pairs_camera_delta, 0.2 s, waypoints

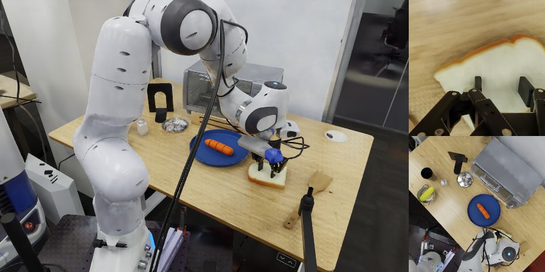R 222 129 1084, 4 82 58, -70 -39 59, 51. Camera 736, 0 -83 -56

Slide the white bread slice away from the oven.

position x=-57 y=+27 z=-24 rotation rx=-1.6 ry=-4.4 rz=-0.3 grip=-1
